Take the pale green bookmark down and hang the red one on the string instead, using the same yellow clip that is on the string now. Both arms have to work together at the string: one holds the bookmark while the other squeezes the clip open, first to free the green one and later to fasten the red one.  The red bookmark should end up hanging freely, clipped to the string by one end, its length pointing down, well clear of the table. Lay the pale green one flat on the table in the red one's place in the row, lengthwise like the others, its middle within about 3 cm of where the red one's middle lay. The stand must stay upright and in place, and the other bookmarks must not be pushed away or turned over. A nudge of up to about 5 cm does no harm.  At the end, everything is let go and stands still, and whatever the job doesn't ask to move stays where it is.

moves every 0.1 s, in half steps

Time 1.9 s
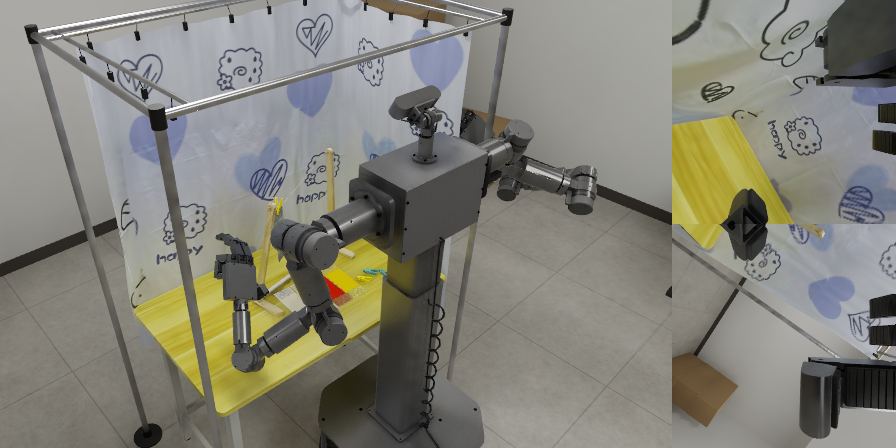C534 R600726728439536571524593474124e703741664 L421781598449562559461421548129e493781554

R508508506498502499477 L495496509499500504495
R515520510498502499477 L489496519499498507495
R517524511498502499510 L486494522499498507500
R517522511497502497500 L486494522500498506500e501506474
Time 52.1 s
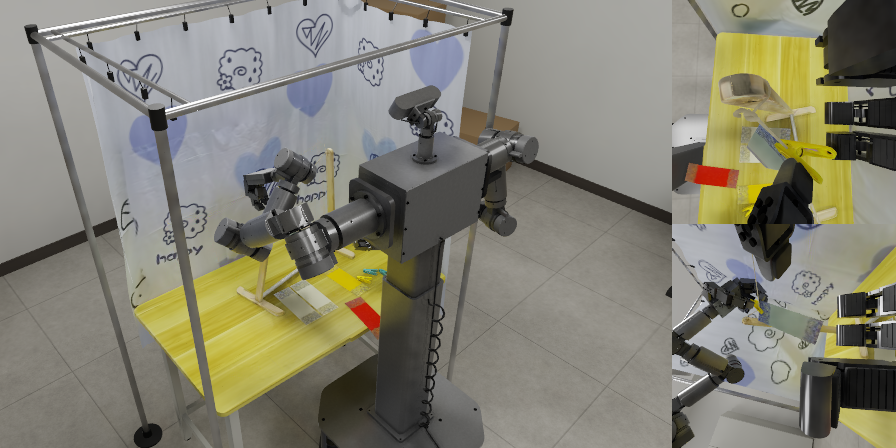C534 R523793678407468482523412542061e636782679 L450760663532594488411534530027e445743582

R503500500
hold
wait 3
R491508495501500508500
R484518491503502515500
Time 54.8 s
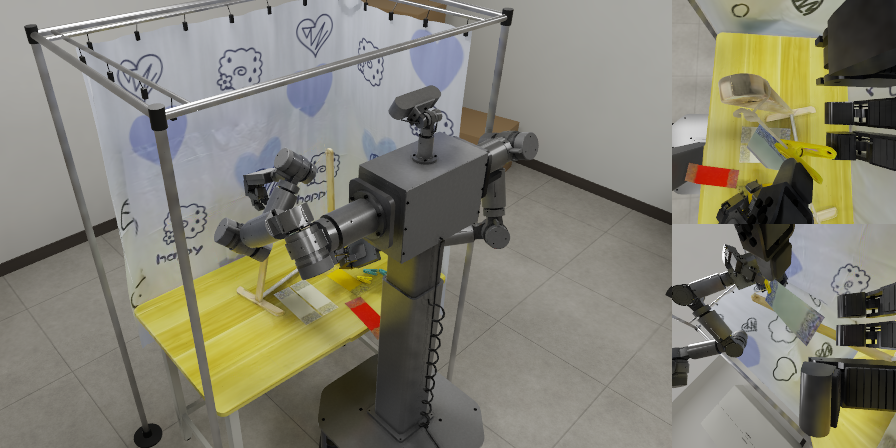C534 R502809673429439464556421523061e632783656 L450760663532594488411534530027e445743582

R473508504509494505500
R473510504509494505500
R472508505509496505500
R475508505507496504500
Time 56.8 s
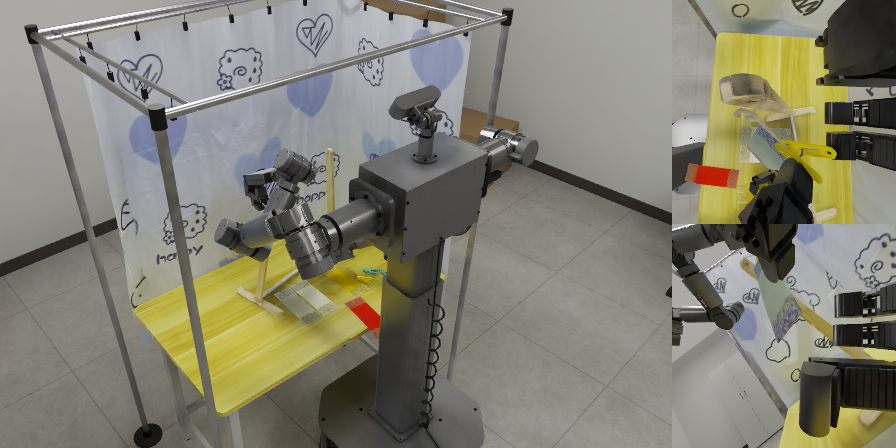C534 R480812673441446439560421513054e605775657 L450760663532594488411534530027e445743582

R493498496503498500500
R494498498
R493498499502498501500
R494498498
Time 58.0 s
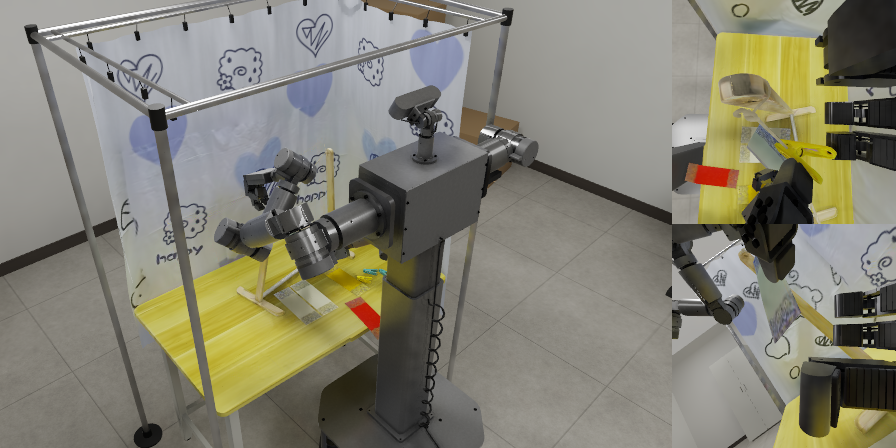C534 R477811672443449436560421511054e600773656 L450760663532594488411534530027e445743582

R496498499502498501500
R496498499
R496498499
hold
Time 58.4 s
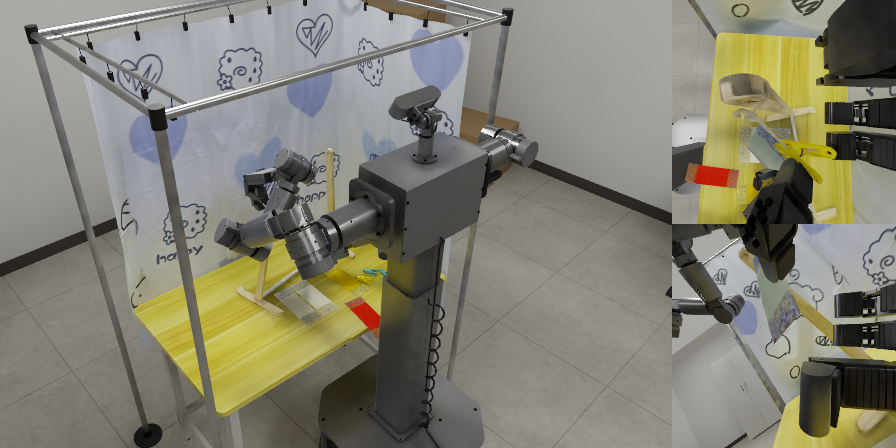C534 R476811671444449435560421510054e599772656 L450760663532594488411534530027e445743582

hold
hold
hold
R487484481499500502496
R475468461496502502500
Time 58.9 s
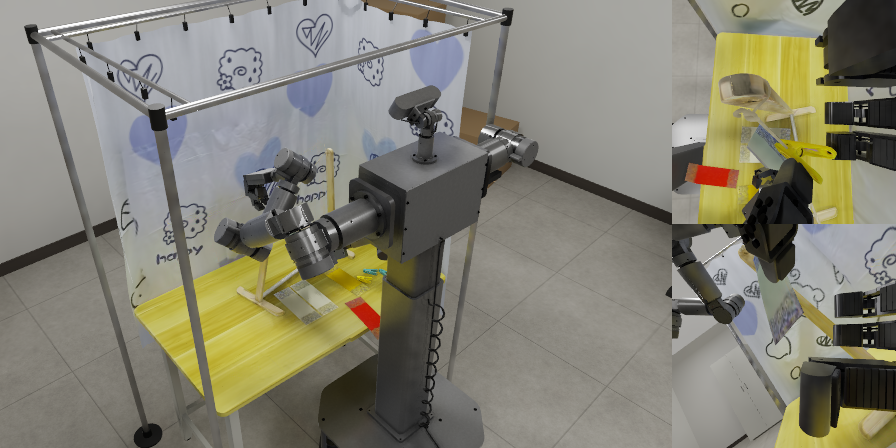C534 R475809669444448435560421511051e598771655 L450760663532594488411534530027e445743582

R472462458
R476464464
R481468473500500500494
R484474479500500500494
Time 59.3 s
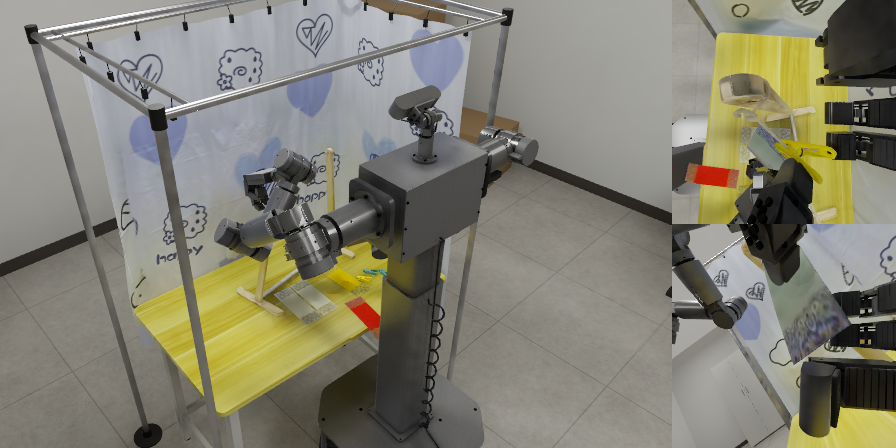C534 R470801662444447436561422511043e596770649 L450760663532594488411534530027e445743582

R492486488500500500492
R498496496498500499491
hold
hold
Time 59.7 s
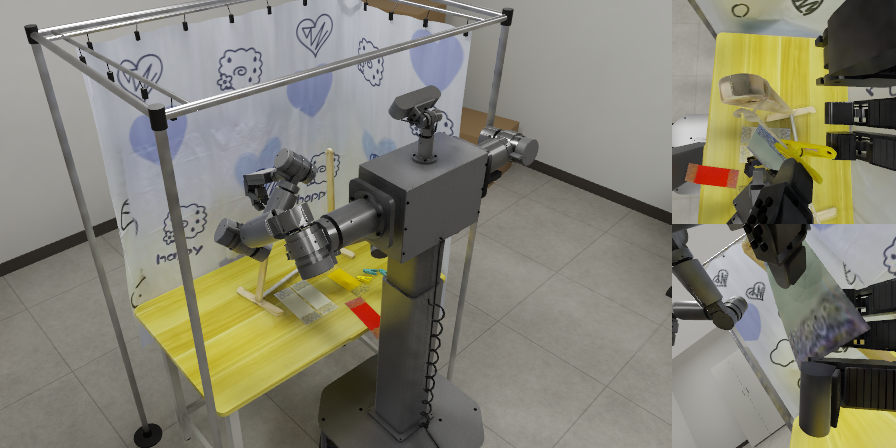C534 R469800660444447436561421512031e596770649 L450760663532594488411534530027e445743582

hold
hold
R500500500500500500490
R500500500500500500490
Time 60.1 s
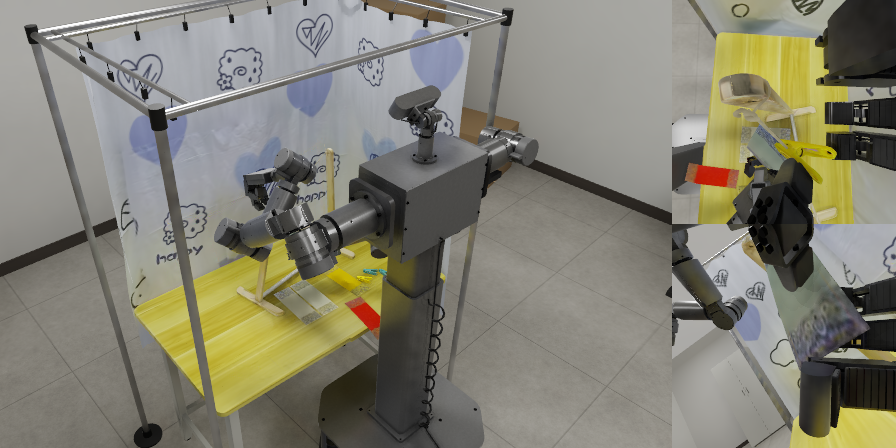C534 R469800660444447436561421512020e597770649 L450760663532594488411534530027e445743582

hold
hold
hold
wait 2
R500500500500500500491
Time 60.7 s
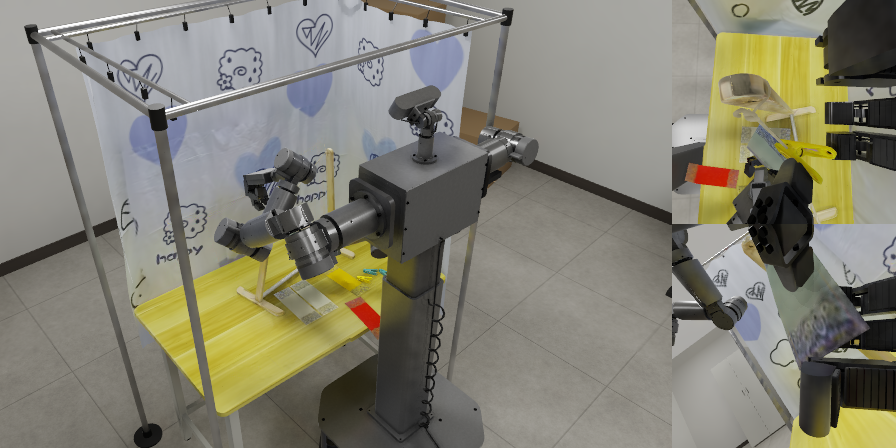C534 R469800660444447436561421512019e597770649 L450760663532594488411534530027e445743582

R500500500500500500491
hold
hold
hold
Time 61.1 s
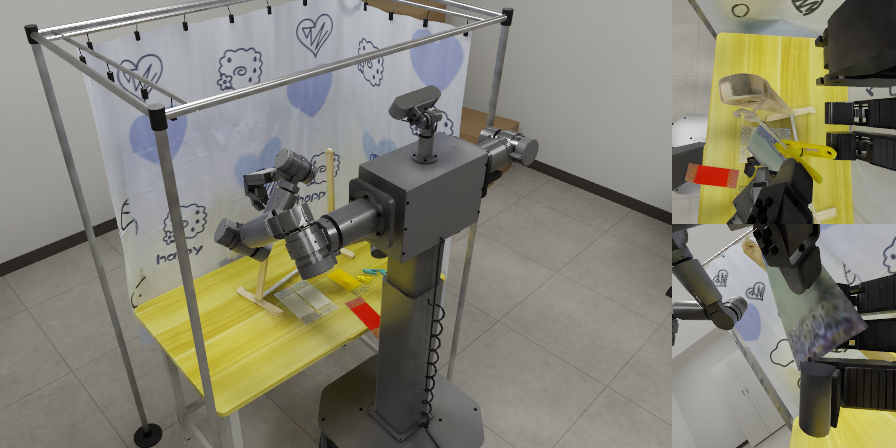C534 R469800660444447436561421512009e597770649 L450760663532594488411534530027e445743582

R502500501500500500490
R500500500500500500490
hold
hold
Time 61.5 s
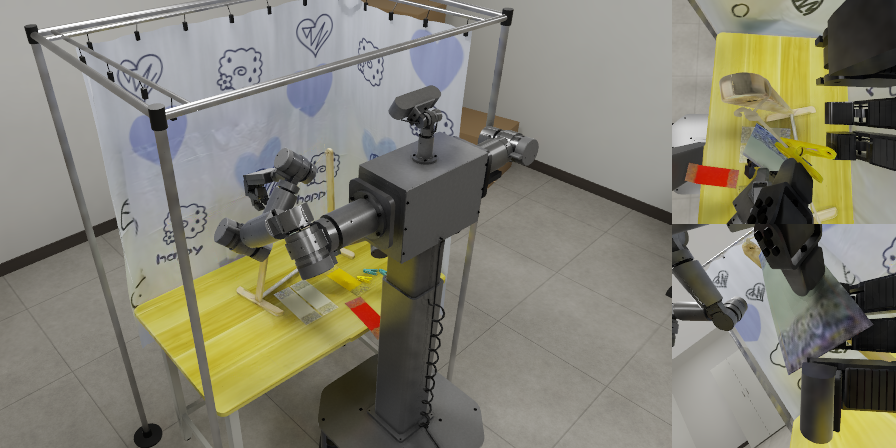C534 R469800661444447436561421512003e597770649 L450760663532594488411534530027e445743582

hold
hold
hold
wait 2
L502502501500500500489
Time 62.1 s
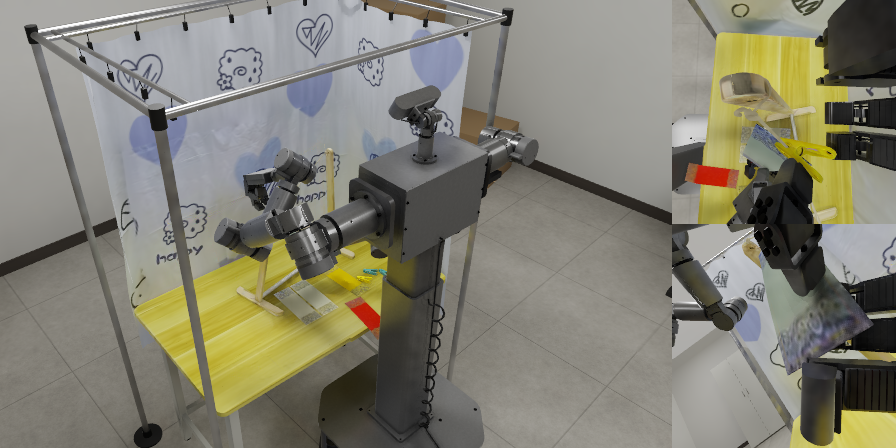C534 R469800661444447436561421512003e597770649 L450760663532594488411534530022e445743583

L503502505500500500489
L503502505500500500505
L503504505
L502504504
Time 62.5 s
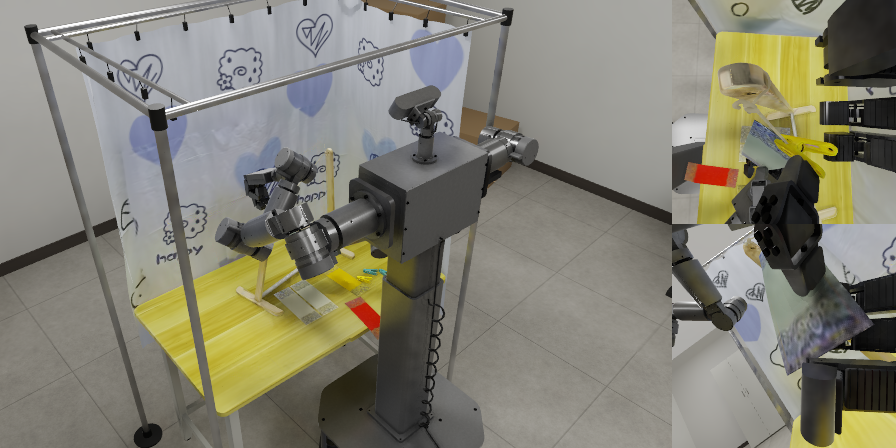C534 R469800661444447436561421512003e597770649 L450761664532594488411534530018e446743583

L502502504500500500491
L503502503500500500491
L503504503
L503504503
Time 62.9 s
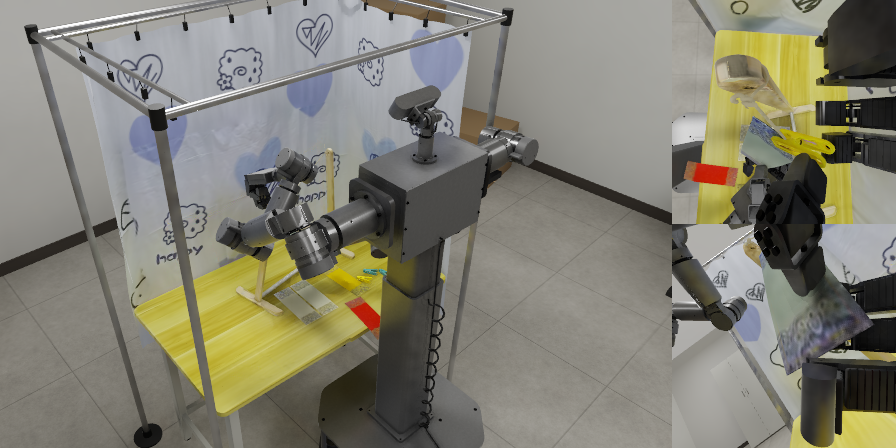C534 R469800661444447436561421512003e597770649 L451761665532594488411534530008e446744583

L502504504
hold
L502502501500500500491
L503502503500500500491
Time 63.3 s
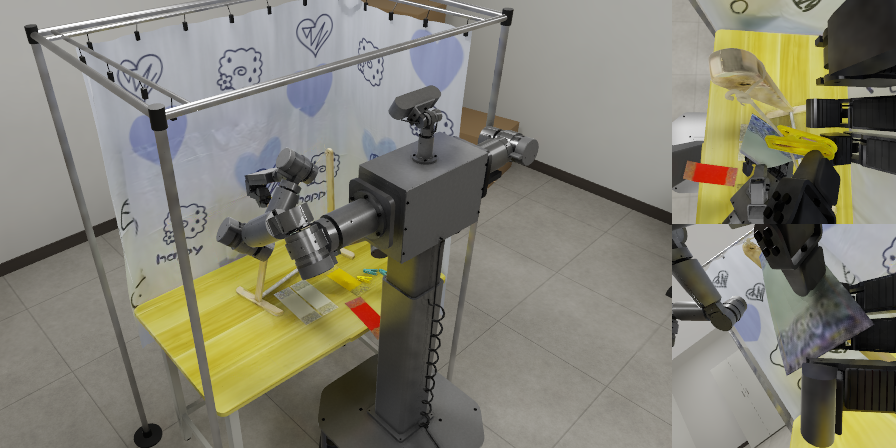C534 R469800661444447436561421512002e597770649 L451762665532594488411534530000e447744583

L503504503
L503504503
L503504503
hold
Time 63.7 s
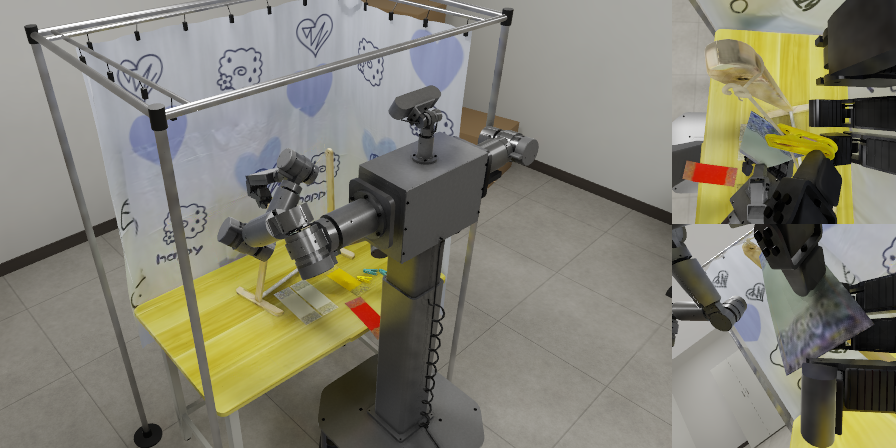C534 R469800661444447436561421512002e597770649 L452762666531594488411534530000e447744584

hold
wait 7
R506510500
R511520499499496502500
R514526499497494500500
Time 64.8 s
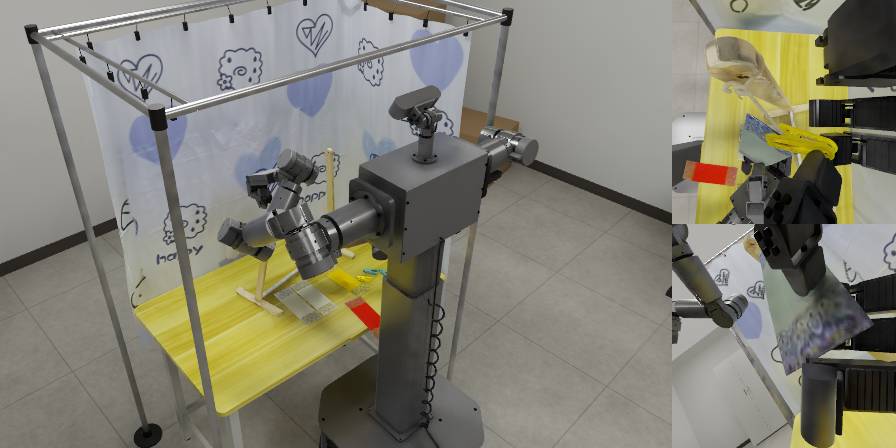C534 R470803660445447436560422513002e597770650 L452762666532594488411534530000e447744584

R512522502
R516518503491500495500
R520512504481502492500
R526512506476506485500
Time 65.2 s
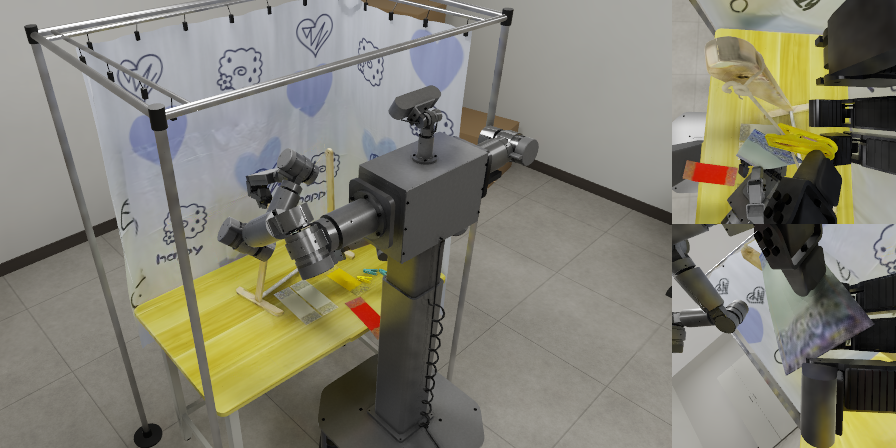C534 R474806661442443442557421521002e603774656 L452762666532594488411534530000e447744584

R528506508473510482500
R528504508473510482500
R526502509471512481500
R525502508471512481500
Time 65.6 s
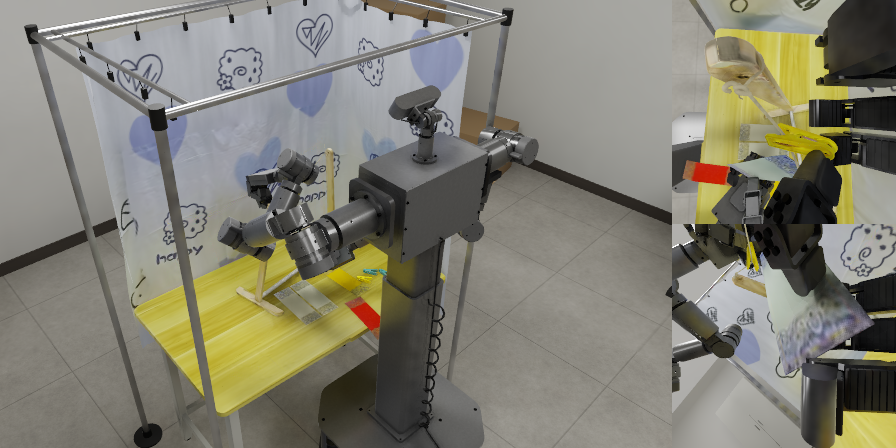C534 R479806663430441460549420534002e610779662 L452762666532594488411534530000e447744584

R523504507471510481500e518508515
R523508504477510481500e512504510
R525514505481508479500
R517510504489504485500
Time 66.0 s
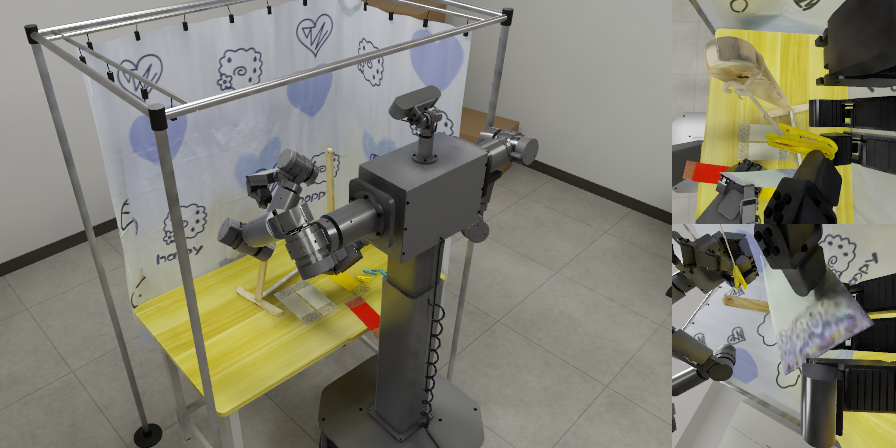C534 R484807664421445474541420543002e613780664 L452762666532594488411534530000e447744584

R514514502494504485500
R514518502495504481500e492498478
R516522503495504481500e491498477
R512516502494504485500
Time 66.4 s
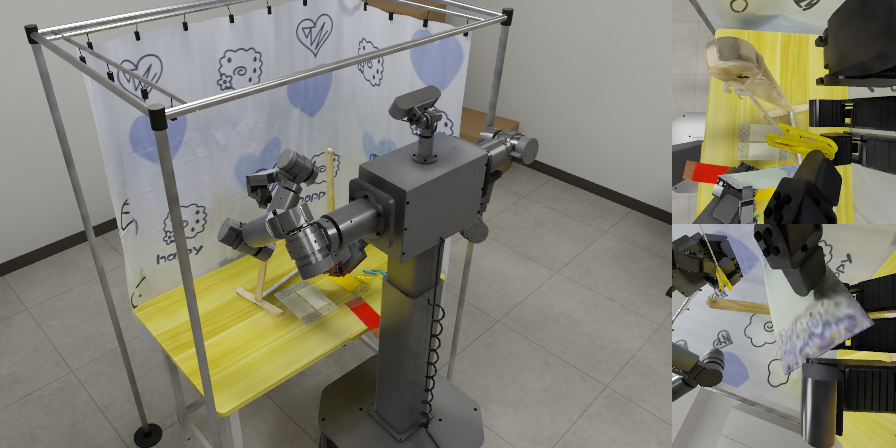C534 R487812664413456478530416546002e612779661 L452762666532594488411534530000e447744584

R513518500496502486500
R514522502496504483500
R514522502495504481500
R511518499496502483500
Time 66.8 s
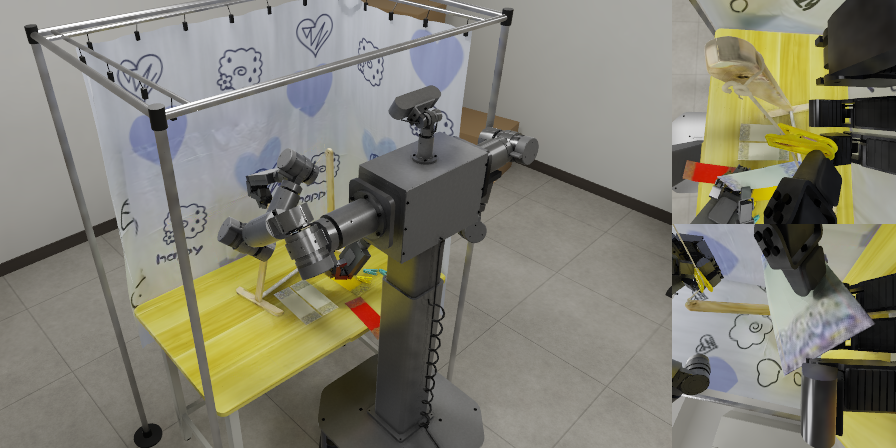C534 R490816664408466480521415547002e610779661 L452762666532594488411534530000e447744584

R511520499497502485500e486494483
R514522502496504483500e484492481
R514522502494504482500
R512520502496502483500
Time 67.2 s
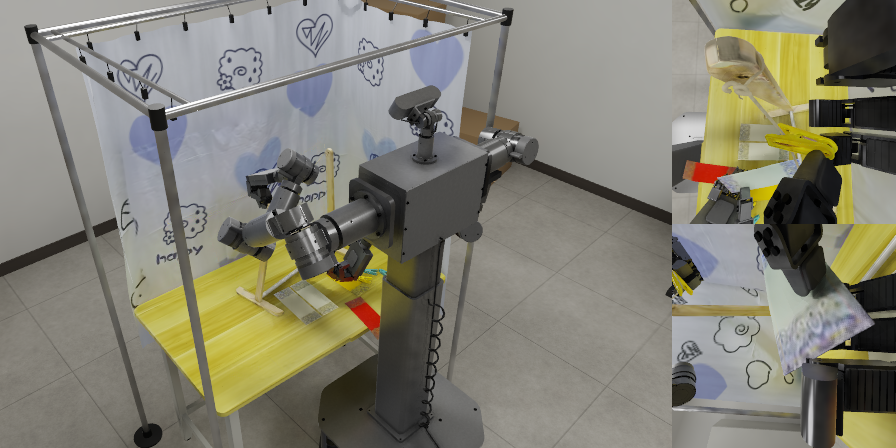C534 R493820665404477483512414550002e607778659 L452762666532594488411534530000e447744584

R512520502496502483500
R513522500497504482500
R514522499497504482500
R511520499497502485500
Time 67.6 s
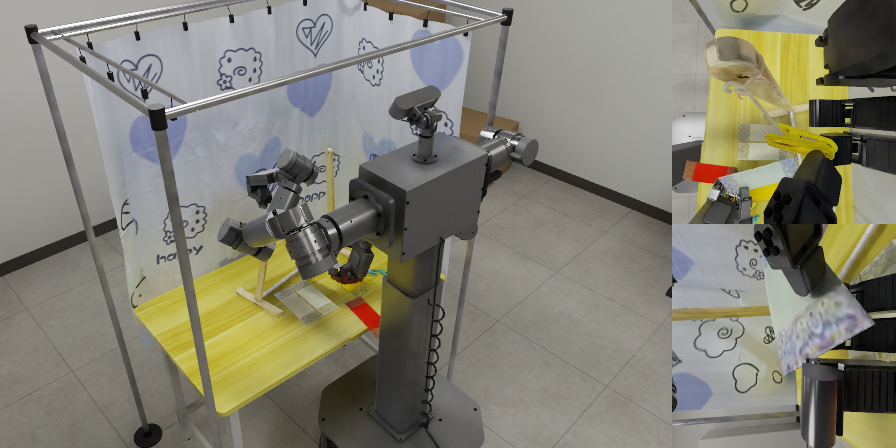C534 R496825665401491486501415552002e603775659 L452762666532594488411534530000e447744584

R512520502494506482500
R514520502494510479500
R514520499494510479500e479488519
R514520499493508481500e479488524
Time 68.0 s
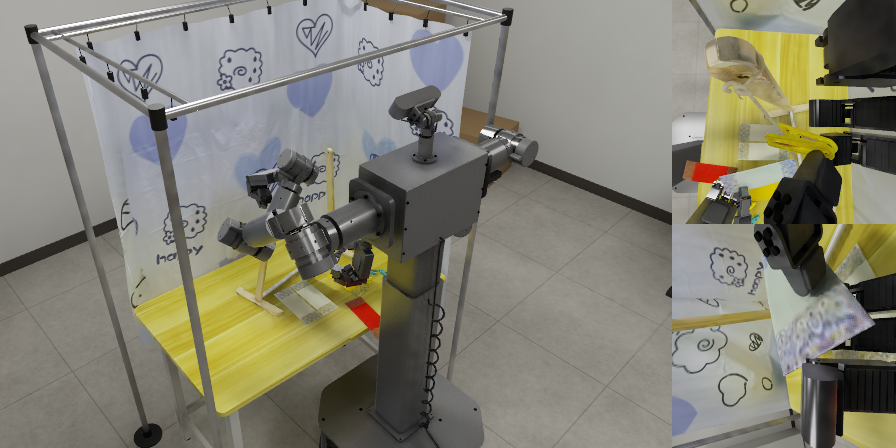C534 R499830665400505493492418556002e598773660 L452762666532594488411534530000e447744584

R514520502494506482500
R514520502494508482500
R508512499496506486500
R506510500498506487500
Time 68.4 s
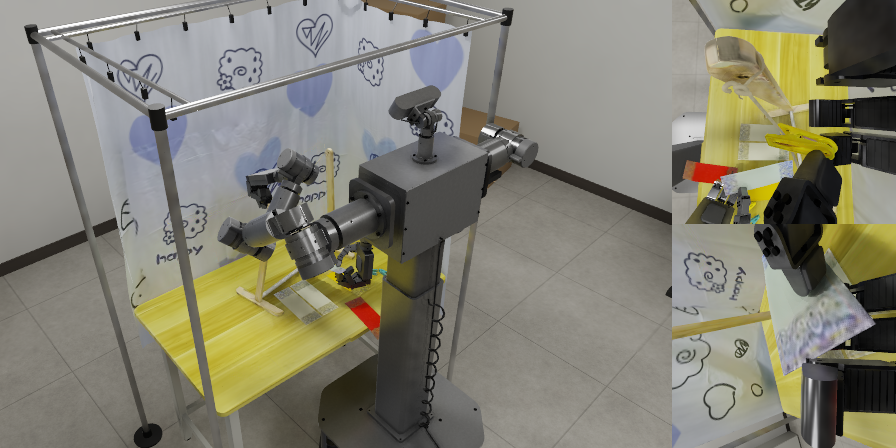C534 R501834665401516498486421560002e594770662 L452762666532594488411534530000e447744584

R507514501498506487500e484488526
R507514501496506489500e484488531
R506514502496504489500
R504510501496504489500
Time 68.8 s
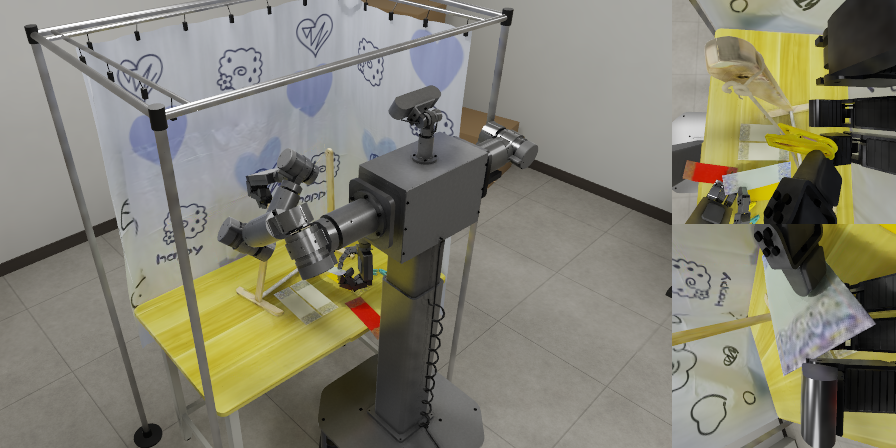C534 R503837665403525501481424562002e590767666 L452762666532594488411534530000e447744584

R503504500498504493500
R503506500
R501508498e502500520
R502510501e502500523
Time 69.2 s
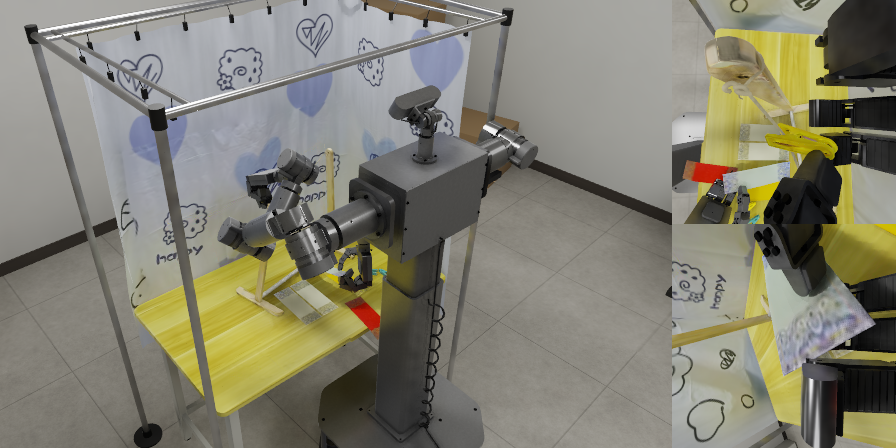C534 R503837665404527503481425563002e589766667 L452762666532594488411534530000e447744584

R503510503
R502506501
R500506500
R500506500
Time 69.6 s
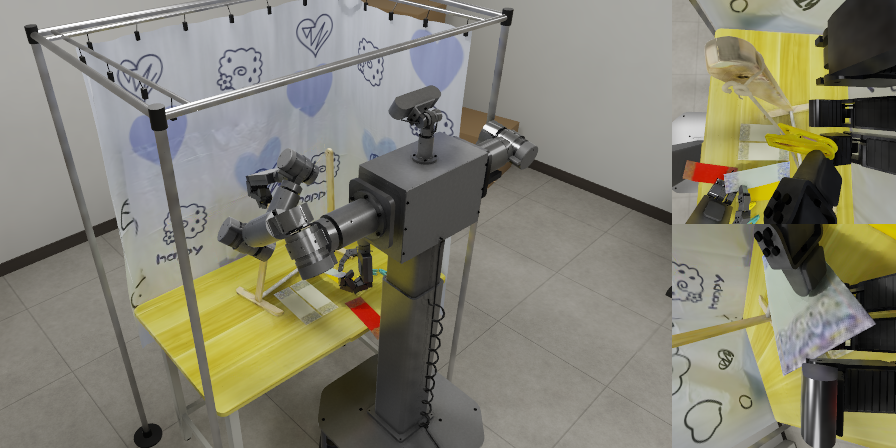C534 R503839665404527503481425563002e589766669 L452762666532594488411534530000e447744584

R502506501
R502504501
R503504500
R501504498
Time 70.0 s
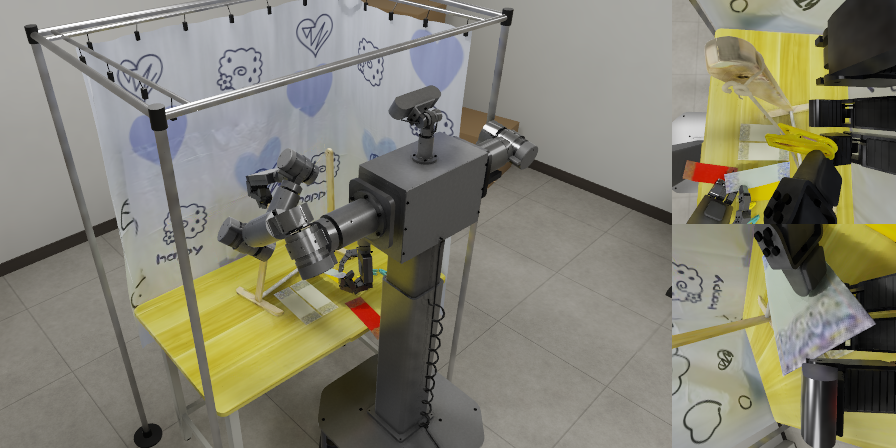C534 R504840666404527503481425563002e589766669 L452762666532594488411534530000e447744584

R500506500e501498511
R500506500e500498513
R502504501
R502504501
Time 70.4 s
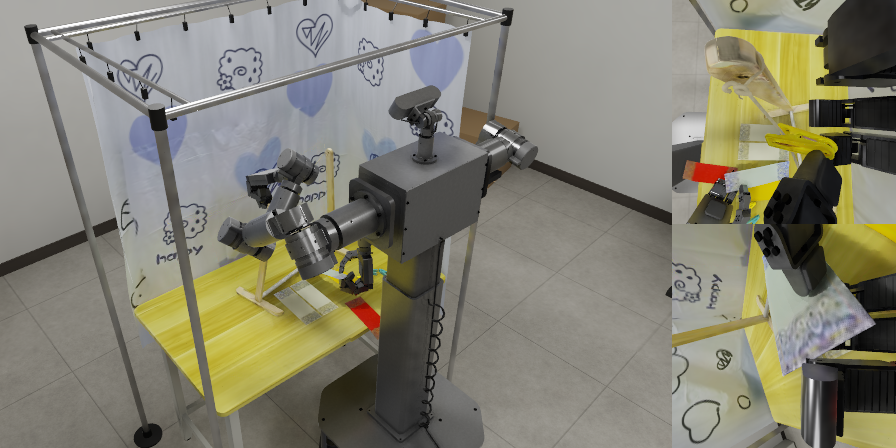C534 R504841665404527503481425563002e589766670 L452762666532594488411534530000e447744584

R502504501
R500504500
R500504500
hold
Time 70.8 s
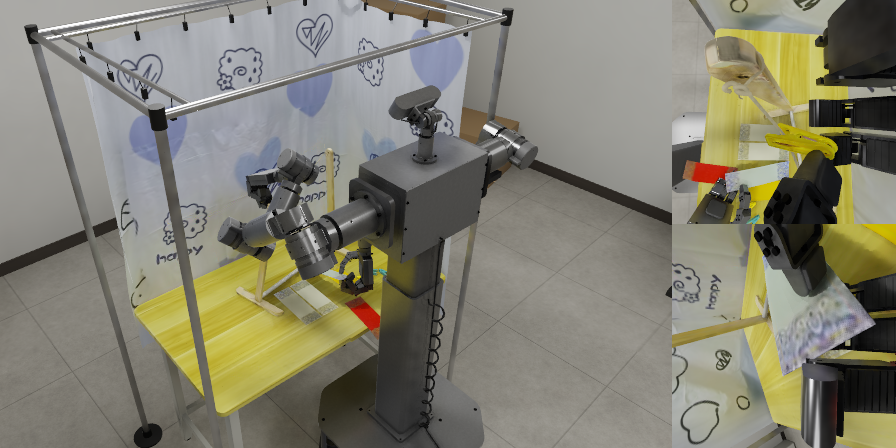C534 R504842666404527503481425563001e589766670 L452762666532594488411534530000e447744584

hold
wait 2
R502512501501504498500
R503524503504510495500
R503528505505510494500
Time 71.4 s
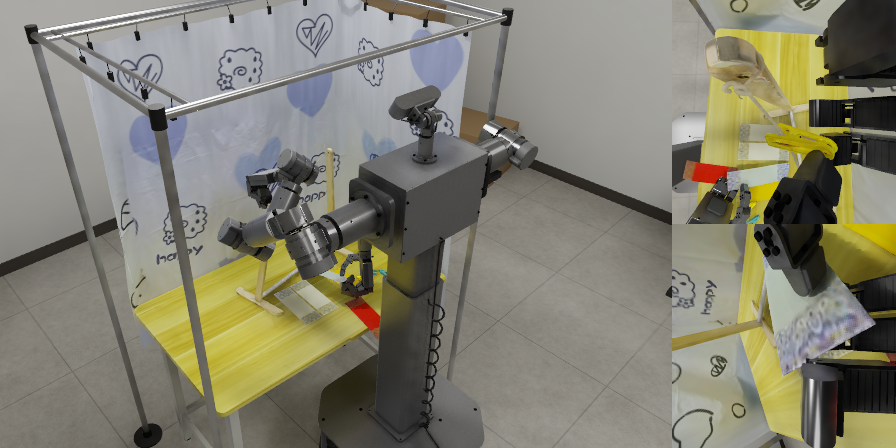C534 R505846666405530508481424563001e588766670 L452762666532594488411534530000e447744584

R502516501503506497500
R500508503503506497514
R502510504504506495508
R499498502501502498511
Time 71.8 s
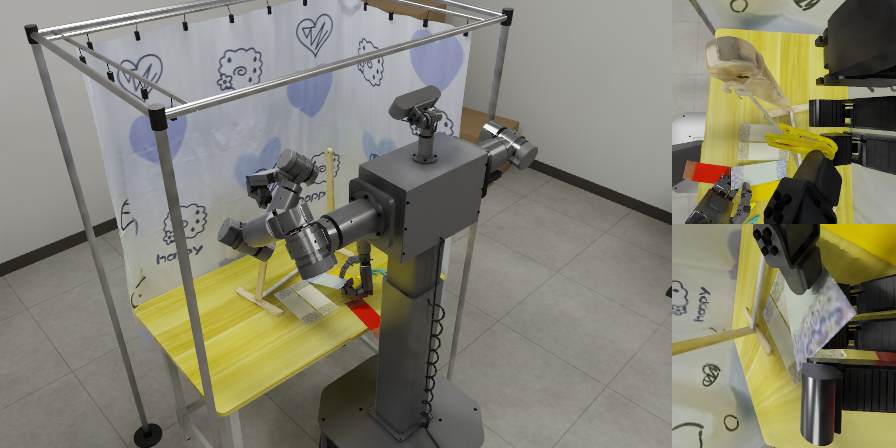C534 R505848667406532512482424562009e586764669 L452762666532594488411534530000e447744584

R498488499500500500508
R500484500500500500514
R500484500500500500511
R501484498500500500509
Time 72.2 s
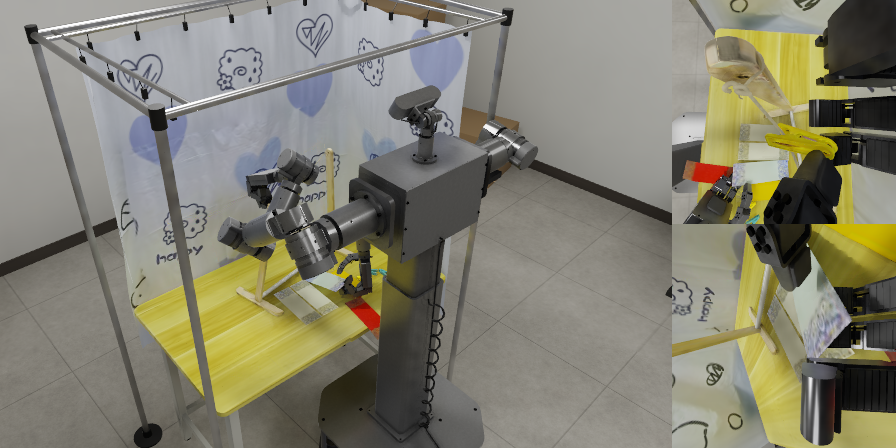C534 R505844666406532512482424562024e587765668 L452762666532594488411534530000e447744584

R504484495500500500506
R512482489
R518478481
R526474475
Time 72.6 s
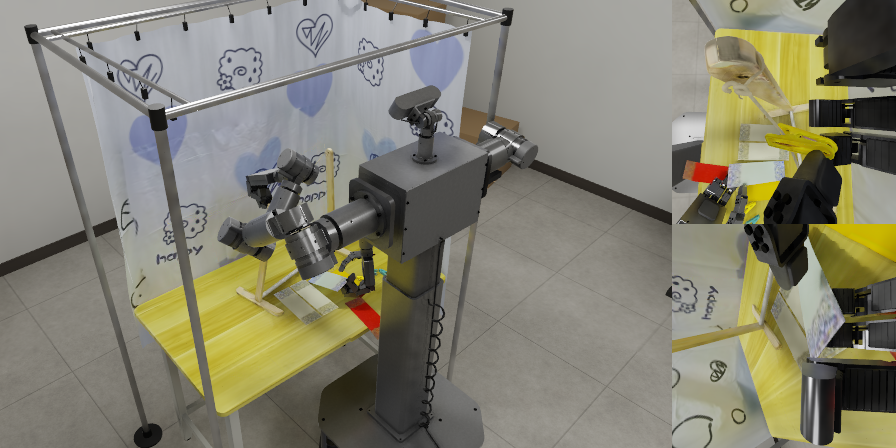C534 R508840663406531512483424562027e590768667 L452762666532594488411534530000e447744584

R532470472
R528484492500500500522
R519498511500500500522
R511504512501500498511
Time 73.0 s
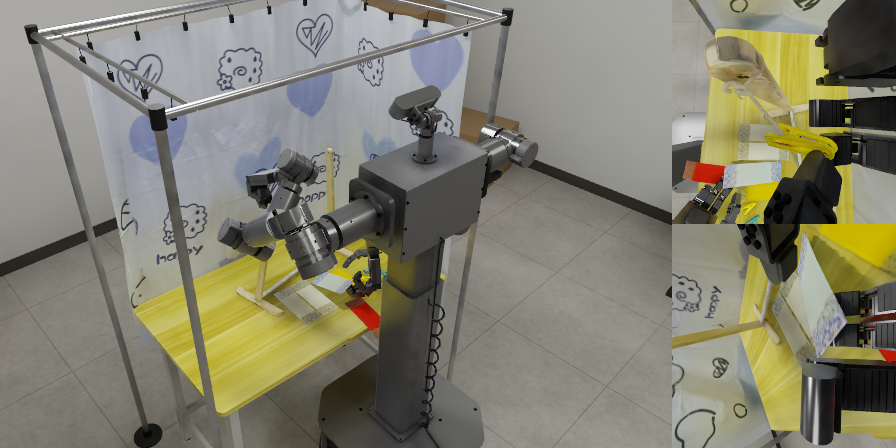C534 R512837662406531512483423562047e595771665 L452762666532594488411534530000e447744584

R508502509501500498521
R510500513500500500520e509506492
R508500512500500500509e509506489
R502500507501502490517
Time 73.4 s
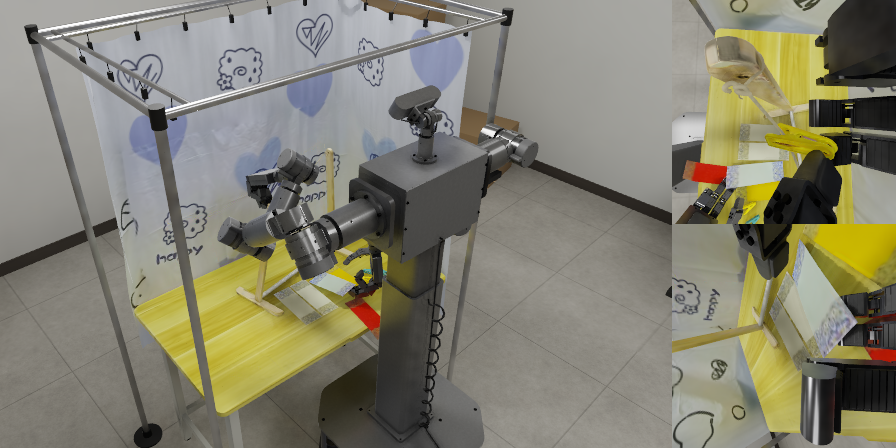C534 R514838665406532513482423562066e597772664 L452762666532594488411534530000e447744584

R496496505501500483517
R492492504501500480524
R495494503501500480518
R493492502501500480524
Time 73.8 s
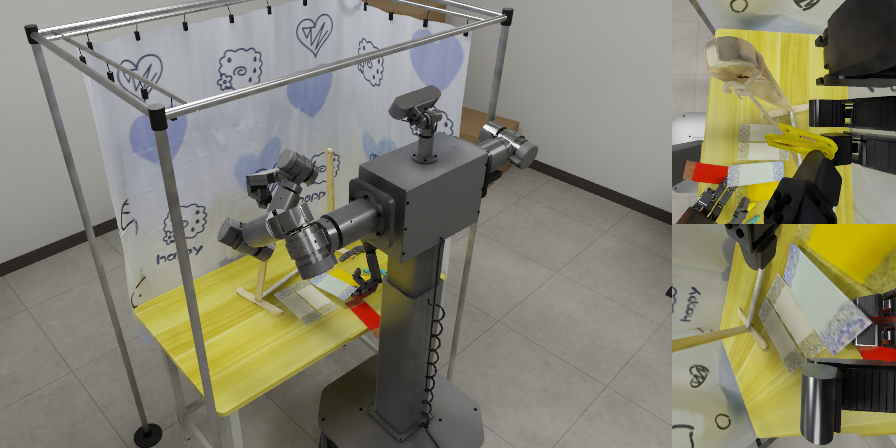C534 R513837666412545513471426561096e586764665 L452762666532594488411534530000e447744584

R493494505503500481518
R499492502502500488511
R504494501500500497505e497496516
R508498499e509508518
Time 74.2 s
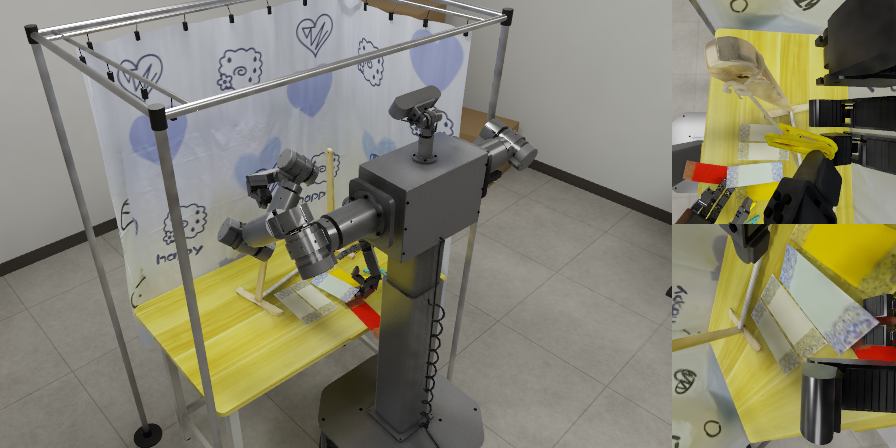C534 R513836666416552513465428561115e580757667 L452762666532594488411534530000e447744584

R510500501
R507498501
R507498501500500497500
R507500501
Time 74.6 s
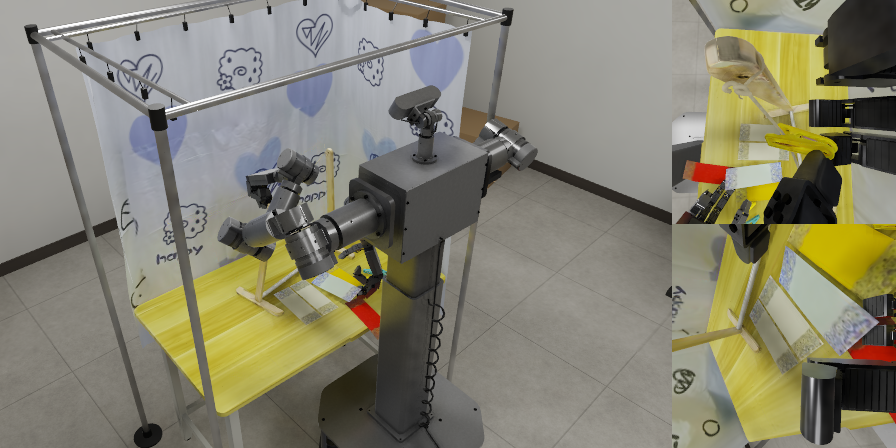C534 R515835666416553513464429560115e581759668 L452762666532594488411534530000e447744584

R506500502
R504498501
R506500500
R506500500
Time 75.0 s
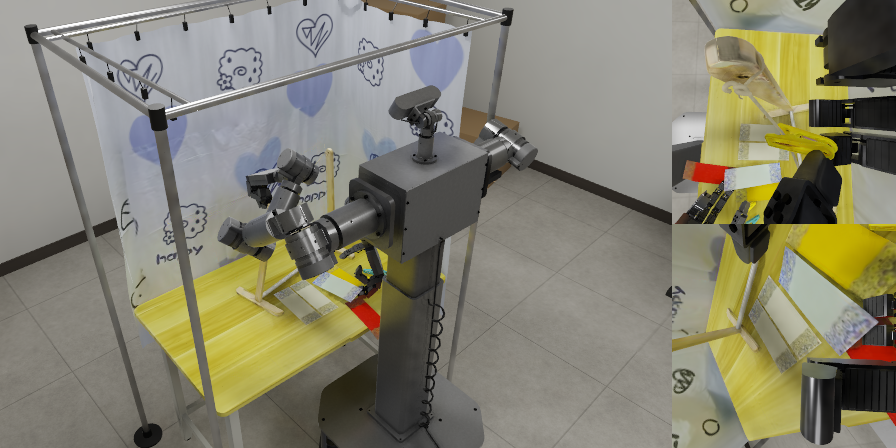C534 R516835666416553513464429561115e582760668 L452762666532594488411534530000e447744584

R504498501
R504498501
R506500500
R506500500
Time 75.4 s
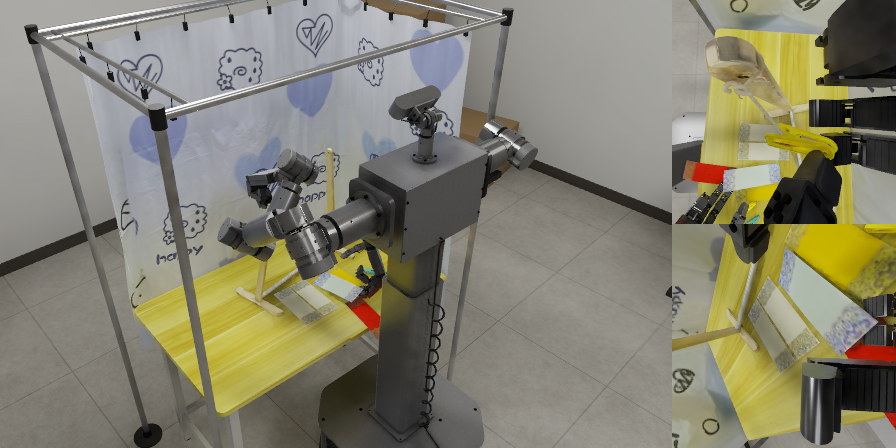C534 R517835666416553513464429561115e583761668 L452762666532594488411534530000e447744584

R504500501
R504500501
R504500501
R504498501
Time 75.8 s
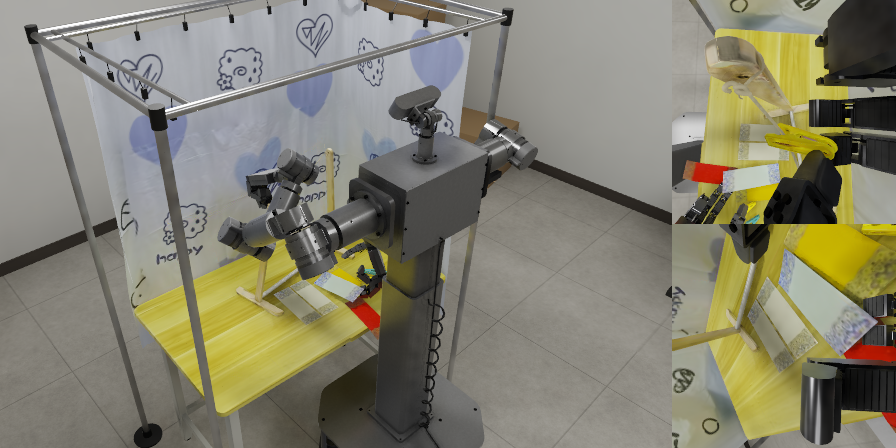C534 R518835666416553513464429561115e584762668 L452762666532594488411534530000e447744584

hold
hold
hold
hold
R492504504500500503500
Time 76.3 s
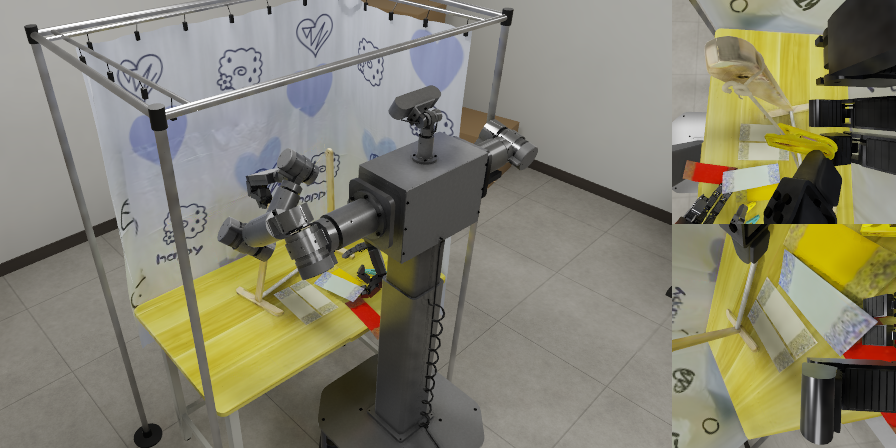C534 R518835666416553513464429561115e584762668 L452762666532594488411534530000e447744584

R484506507
R479504509499500504500
R481502507
R486504507500500503500
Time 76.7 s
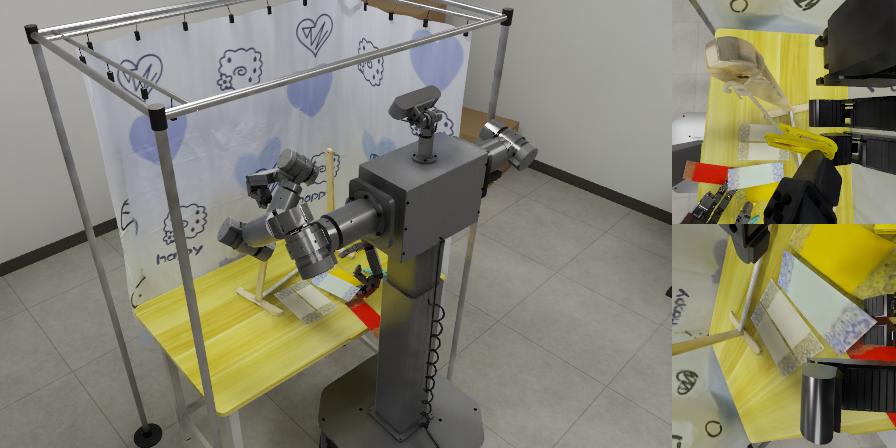C534 R515836668415551513466428561115e582760670 L452762666532594488411534530000e447744584

R485502506502500504500
R488502505
R488502505500500503500
R489502504
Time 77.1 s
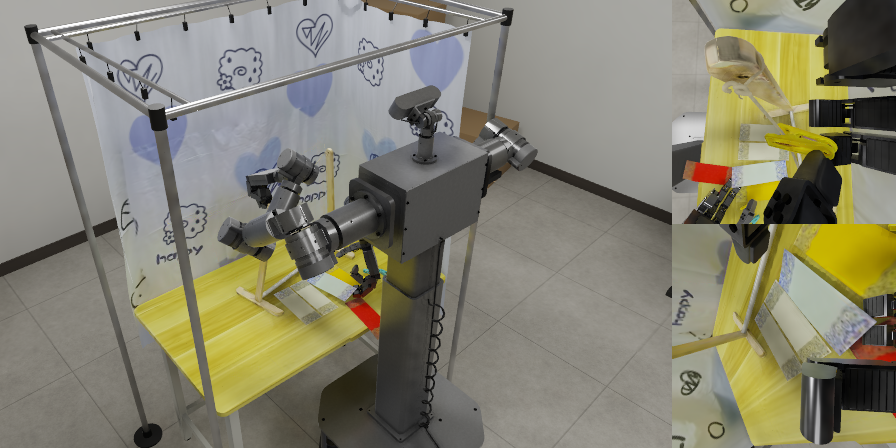C534 R512837669414549514468427560115e581758670 L452762666532594488411534530000e447744584

R491502505
R492502504499500502500
R493502502497500503505e498498512
R495502503500500503505
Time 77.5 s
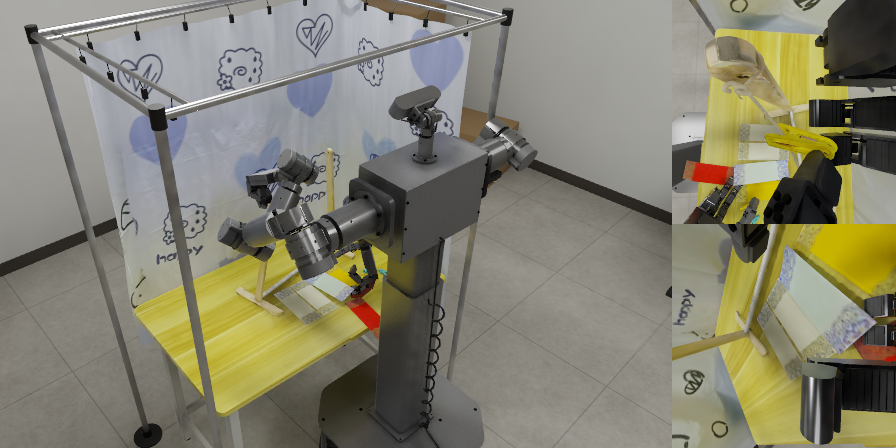C534 R510837669413548513469427561117e580757671 L452762666532594488411534530000e447744584

R495502503
R493502502
R493500502
R495500503
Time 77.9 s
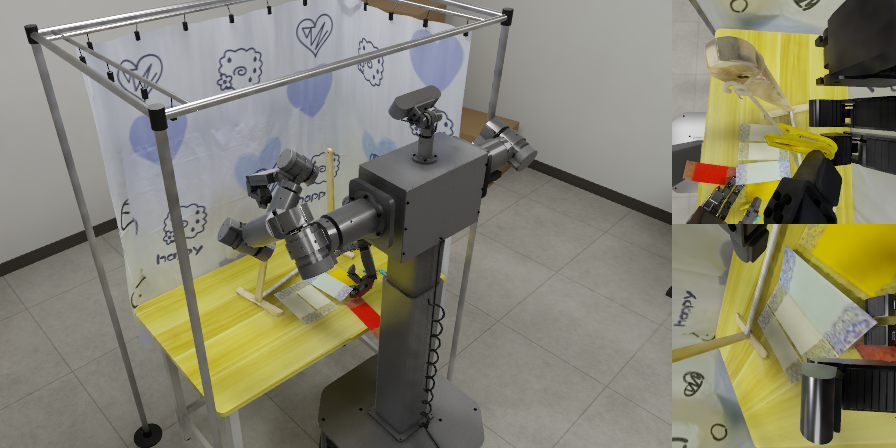C534 R509837670413548514469427560118e579756672 L452762666532594488411534530000e447744584

R496500502
R496500502499500502500
R496502502
R496502502
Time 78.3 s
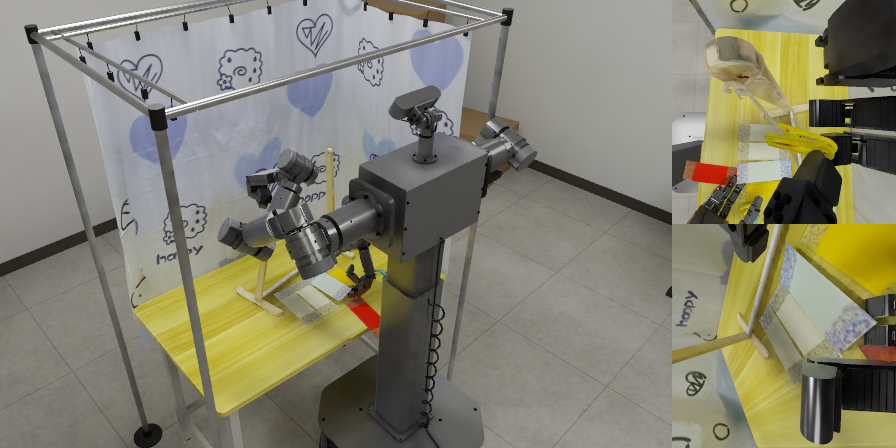C534 R508838671413547513470427561118e578755672 L452762666532594488411534530000e447744584

R496502502
R496500502500500503500
R496500502e502502507
R497502500
